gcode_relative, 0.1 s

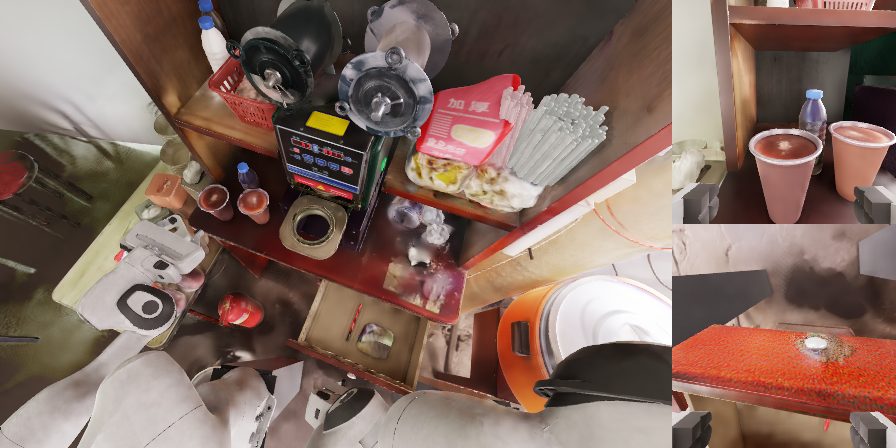R 51 10 190, 37 -28 -88, 25 95 -20, 78. L 399 529 307, 92 -31 -24, -32 -95 0, 77. Camera 138 82 991, 42 4 -91, 11 -99 0

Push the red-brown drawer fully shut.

T1 G91 G1 X0.4 Y0.2 Z-12.5 A0.0 B0.0 C0.0 S77.9
T2 G91 G1 X0.0 Y0.0 Z0.0 A0.0 B0.0 C0.0 S78.0
